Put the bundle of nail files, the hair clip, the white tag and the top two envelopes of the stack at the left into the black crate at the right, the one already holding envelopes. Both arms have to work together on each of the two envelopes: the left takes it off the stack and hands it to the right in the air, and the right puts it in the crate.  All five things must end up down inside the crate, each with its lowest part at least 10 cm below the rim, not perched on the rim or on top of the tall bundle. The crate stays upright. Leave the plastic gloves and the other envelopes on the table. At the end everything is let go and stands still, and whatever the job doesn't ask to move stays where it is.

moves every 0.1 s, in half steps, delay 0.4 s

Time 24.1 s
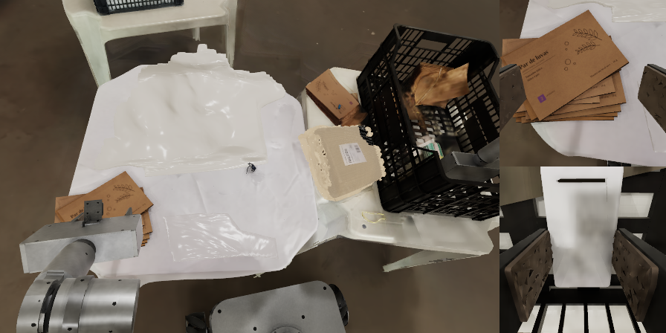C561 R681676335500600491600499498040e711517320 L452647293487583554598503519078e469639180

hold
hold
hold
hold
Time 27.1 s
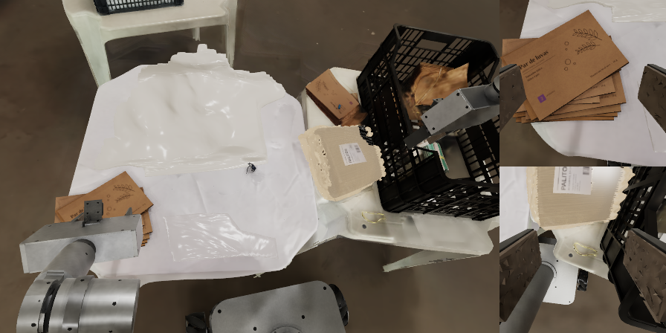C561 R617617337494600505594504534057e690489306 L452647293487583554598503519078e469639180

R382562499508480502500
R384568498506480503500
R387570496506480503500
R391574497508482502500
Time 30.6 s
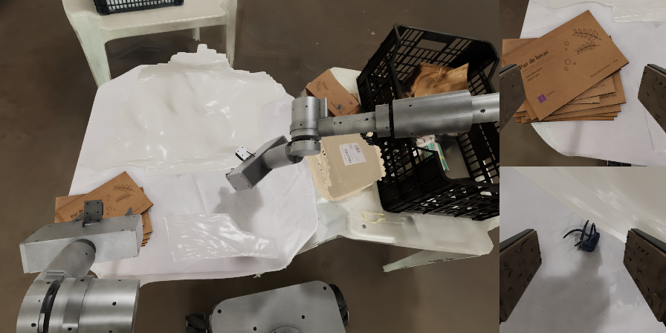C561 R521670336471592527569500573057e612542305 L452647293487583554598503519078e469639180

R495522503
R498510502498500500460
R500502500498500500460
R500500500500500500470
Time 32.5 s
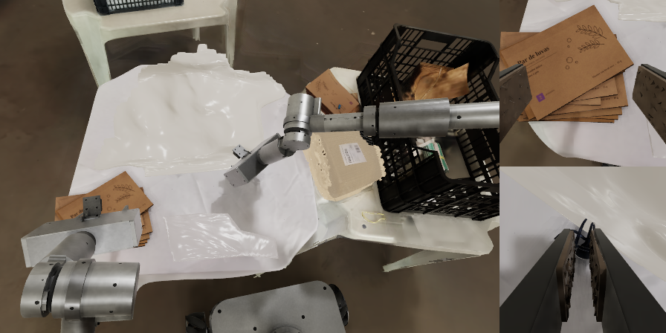C561 R522674339474594524569500572008e614548307 L450651295486586548596501527063e467641188

R603422528496508497500 L463538546480468488480
R604426529496508497500 L470540539485476491484
R604430529496508497500 L476542530487482493488
R606432529496510499500 L489534514493490497500
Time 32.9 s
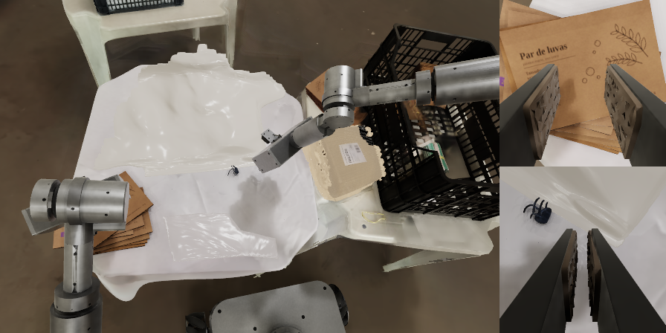C561 R540658343477595523573500569006e626528313 L440662304485595526585499553023e464643211

R609432527498510500500 L502526502
R609432527498508498500 L509514487
R606432529496508497500 L512504478
R607434527496510499500 L510502478
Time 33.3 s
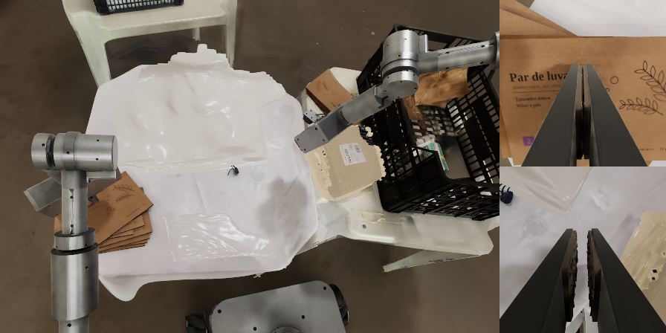C561 R562643348480596522576501564006e644511316 L434671311487598513575501566000e462641224

R609436527496510499500 L510502480
R613440528496510497500 L506500489
R613444528496510497500
R615448527496510499500
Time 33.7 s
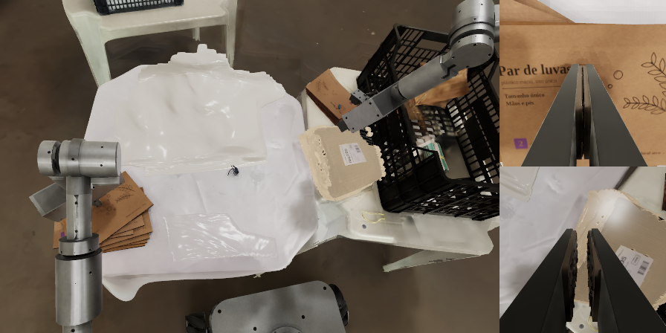C561 R586629354484596521580501560006e666500315 L436673308488598513574500567000e464642222

R617452527496510499500
R619458527496510497500
R619464527496510497500
R621476528496510499500
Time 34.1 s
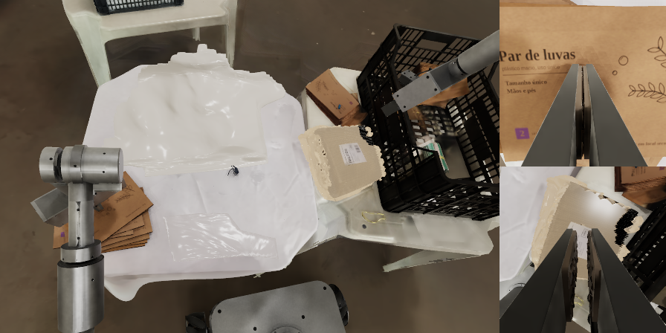C561 R611617360487597519584501554006e688494310 L437673306488598513574500567000e464642220

R625488528496510499500
R623510528496510497500
R619530527496510497500
R600566521496508499500
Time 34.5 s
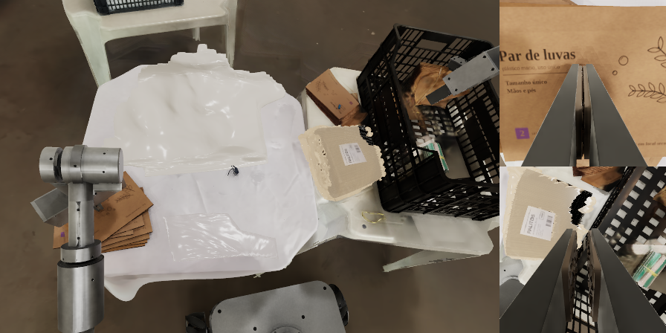C561 R637609365490598516587501548006e708493304 L437673306488598513574500567000e464642220

R580594518496508499500
R551614508498506498500
R526626503
R513630496496502499500
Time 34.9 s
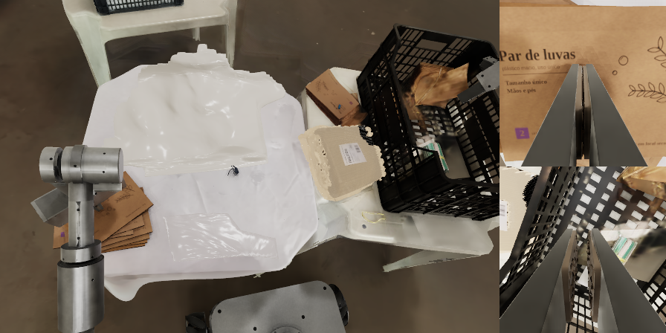C561 R659611371493599515590500543006e720496299 L437673306488598513574500567000e464642220

R505630495
R503620496
R503610496498502498500
R501596496
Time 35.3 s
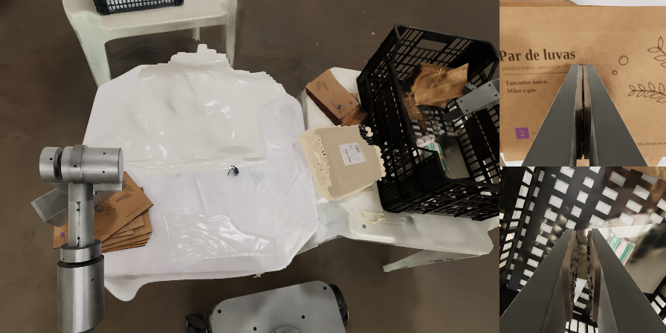C561 R672637373494599514592500539006e718504307 L437673306488598513574500567000e464642220

R501584496
R501566496
R501554496
R500538498
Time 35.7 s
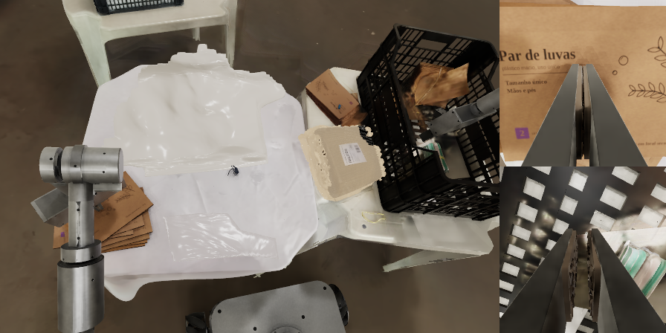C561 R672662373495599513592500538006e711515319 L437673306488598513574500567000e464642220

R500526498
R500512500500500500540
R500502500500500500540
R500500500500500500523
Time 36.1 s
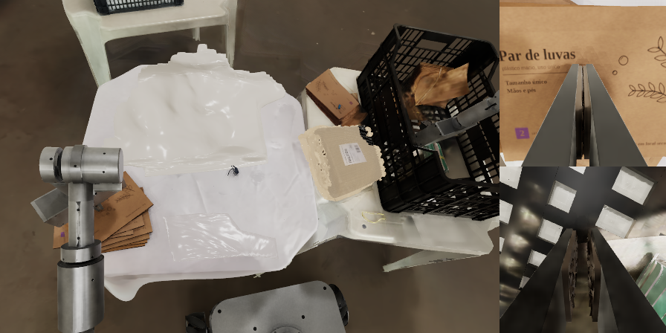C561 R672674373495599513592500538006e707523324 L437673306488598513574500567000e464642220

hold
hold
hold
hold
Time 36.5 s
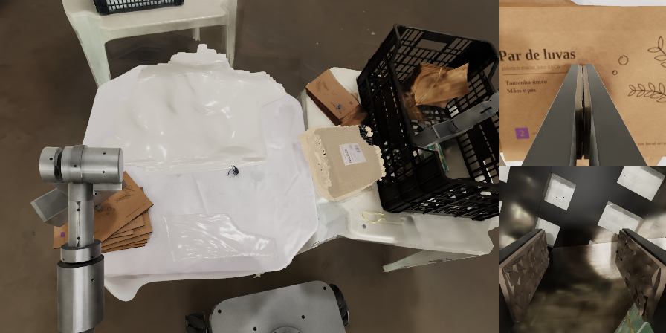C561 R672677372495599512592500538047e706525325 L437673306488598513574500567000e464642220

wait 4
R500482500
R500462502
R500432502
R500410500
R499388504
R499374504
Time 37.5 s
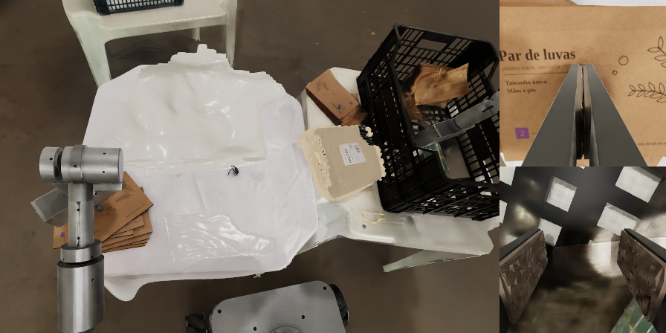C561 R672675373495599513592500538048e707523324 L437673306488598513574500567000e464642220

R495368503
R493368503
R474374497504500503500
R451380490
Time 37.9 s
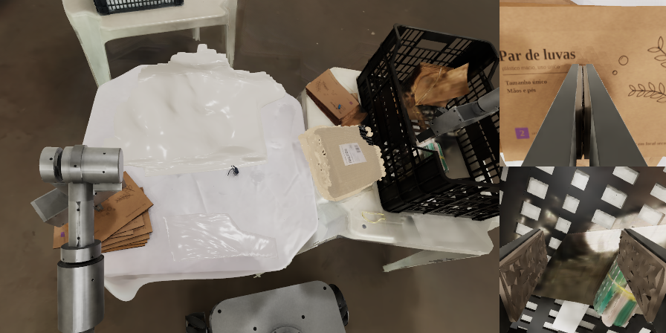C561 R672658373495599512592500538048e712513317 L437673306488598513574500567000e464642220

R420406480504500503500
R397430474506500503500
R384458467506498501500
R376478466506498501500
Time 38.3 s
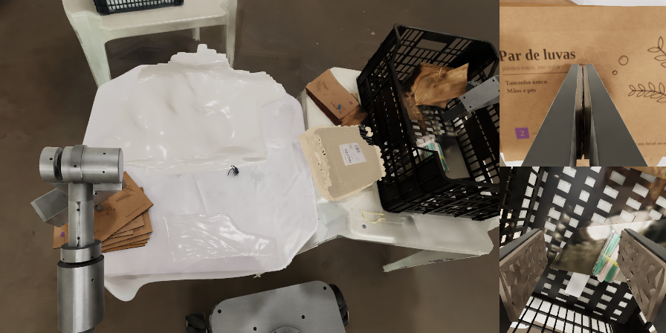C561 R669627372495599513593500538048e718500305 L437673306488598513574500567000e464642220

R377496464506498503500
R377506464506500503500
R377516464506500501505
R377522464506498501505
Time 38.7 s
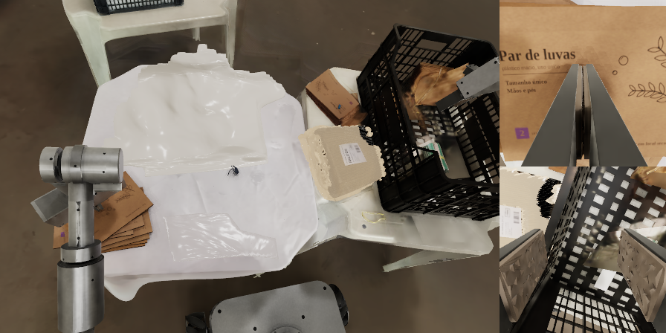C561 R646614366493598517593500537048e710493302 L437673306488598513574500567000e464642220

R379528462504498503500
R381534464504498503500
R383540465506498501500
R385544463506498501500
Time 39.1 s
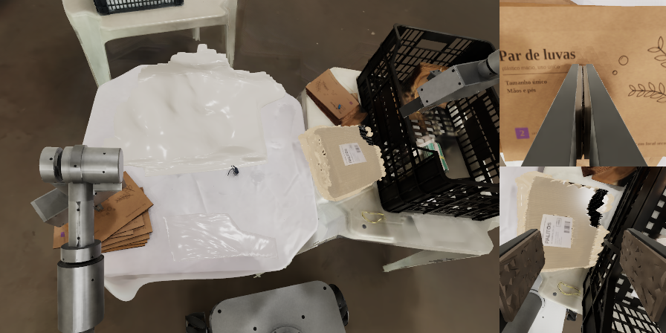C561 R620616358491597521593501536052e691490306 L437673306488598513574500567000e464642220

R383548463506498501500
R385552463506500501500
R387554464
R388556466504498501500
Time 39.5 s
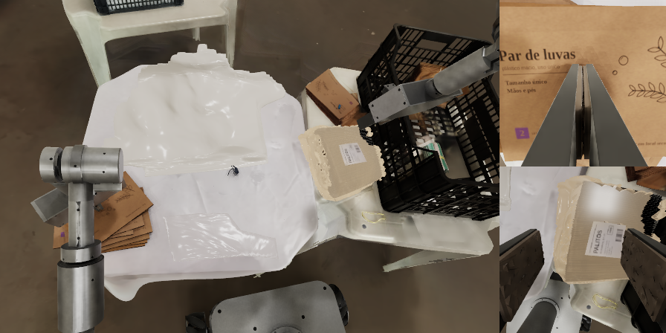C561 R594623351489596525593502536053e666491308 L437673306488598513574500567000e464642220

R390560466506500503500
R391562464506500503500
R392564469506498501500
R394568469504498501500
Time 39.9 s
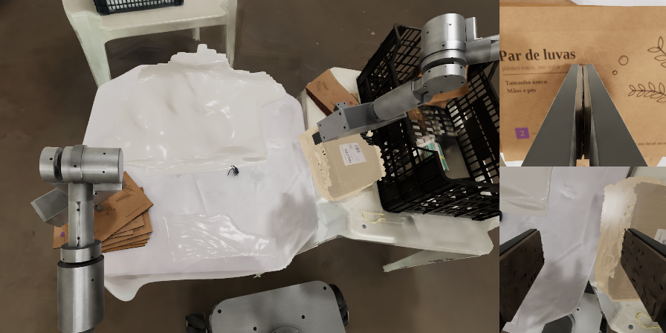C561 R571632345487595528593502536053e644497306 L437673306488598513574500567000e464642220

R404568471504500501500
R411564477
R428562484502498500500
R443560491502500502500
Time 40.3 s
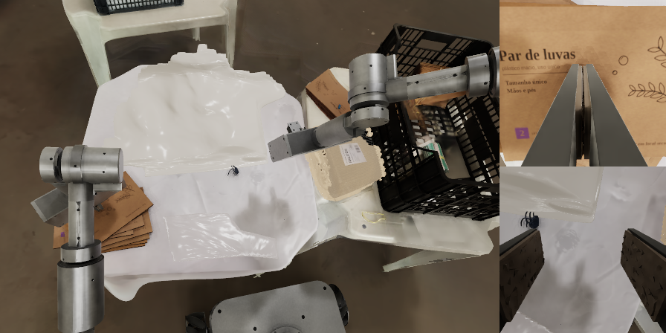C561 R544647338485593533593503536053e621513300 L437673306488598513574500567000e464642220

R460552498
R473546501
R487534504
R495526505
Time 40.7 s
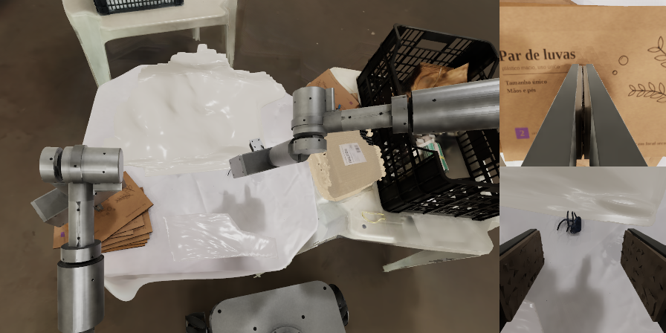C561 R526660334483592535593503536053e608531296 L437673306488598513574500567000e464642220

R499514504
hold
hold
hold
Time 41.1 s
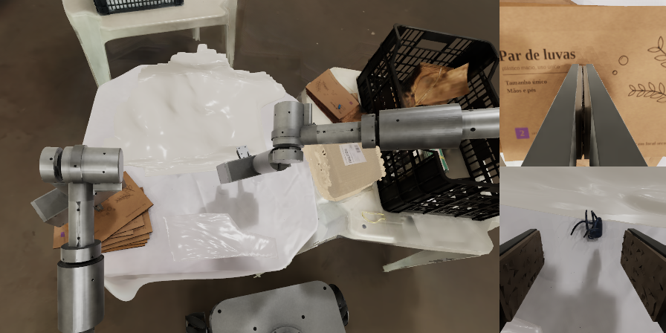C561 R521668335483592535593504536053e604542295 L437673306488598513574500567000e464642220

R500502500
R500504502
R500504502
R500504502
R500504502
R500506502
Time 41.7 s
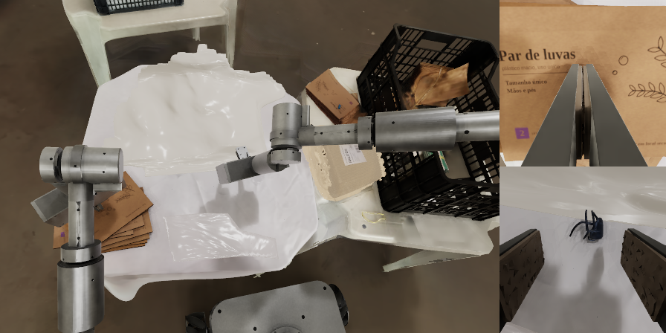C561 R520669335483592535593503536053e604544295 L437673306488598513574500567000e464642220

R500506502
R500506502
R502504502
hold
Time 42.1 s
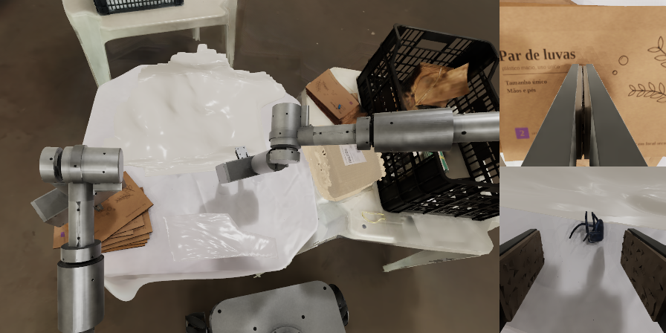C561 R520670335483592535593503536053e604545295 L437673306488598513574500567000e464642220

R500504500
R500506502
R500504502
R500504502
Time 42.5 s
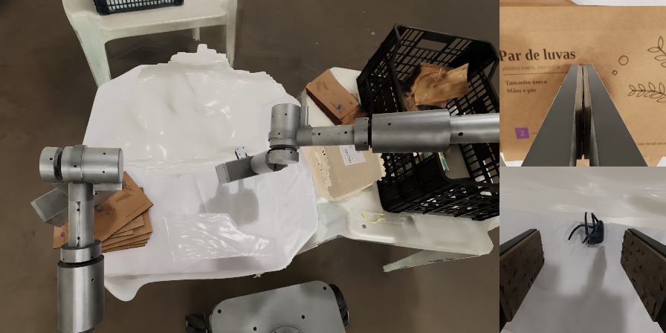C561 R520671336483592535593503536053e604546295 L437673306488598513574500567000e464642220

R500506502e506512509
R500506502e506512509
R500506502
R500504502
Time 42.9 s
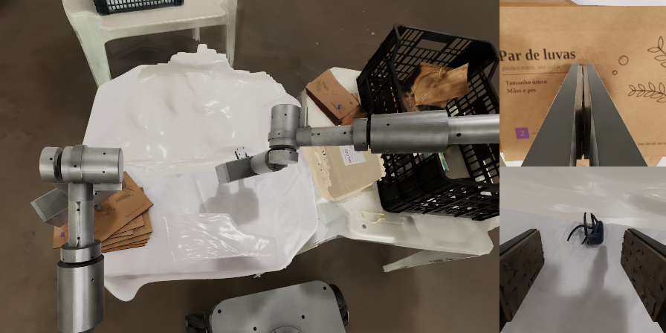C561 R520672336483592535593503536053e604547295 L437673306488598513574500567000e464642220

R500504500
hold
R500504502
R500504502
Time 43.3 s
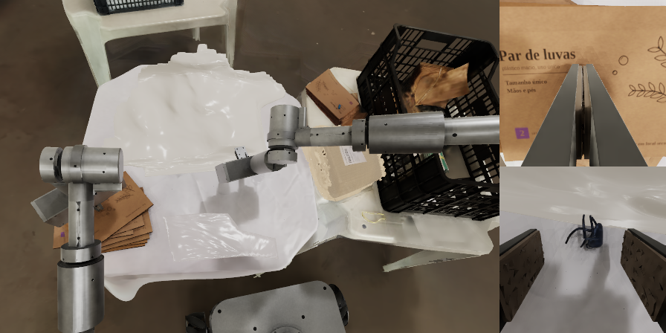C561 R520673337483592535593503536053e605549297 L437673306488598513574500567000e464642220

R500504502
R500506502
R500506502
R500504502
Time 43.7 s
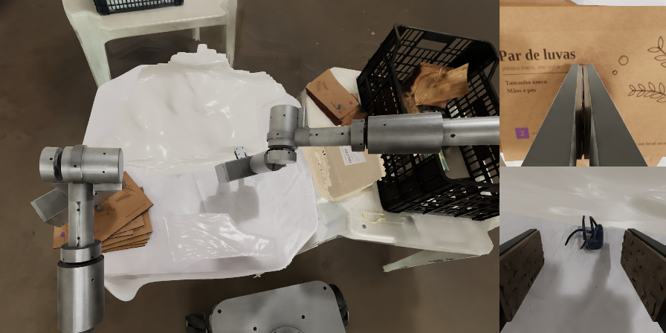C561 R520673337483592535593503536053e605549297 L437673306488598513574500567000e464642220

R502504502
R502506502e506510509
R500506502e506512509
hold
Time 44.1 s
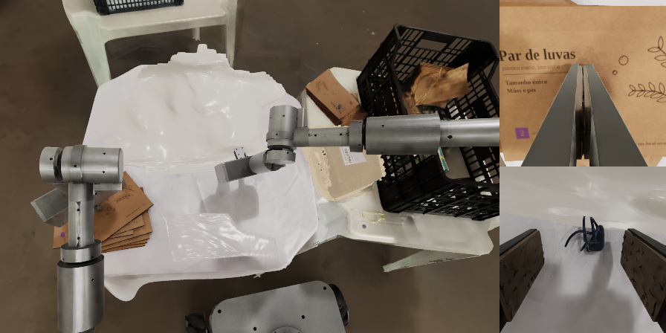C561 R520674338483592535593503536053e605551297 L437673306488598513574500567000e464642220

R500502500
R500504502
R500504502
R500506502
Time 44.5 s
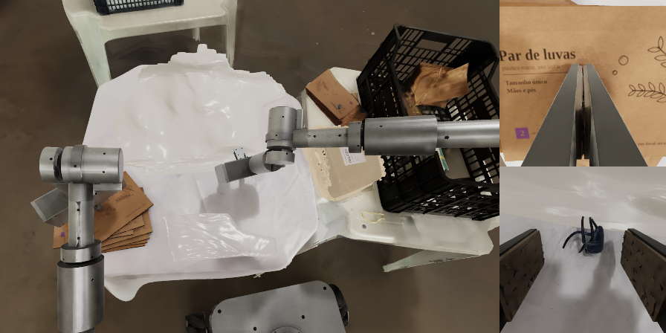C561 R520675338483592535593503536053e605552298 L437673306488598513574500567000e464642220

R500506502
R500506502
R500504502
R500504502
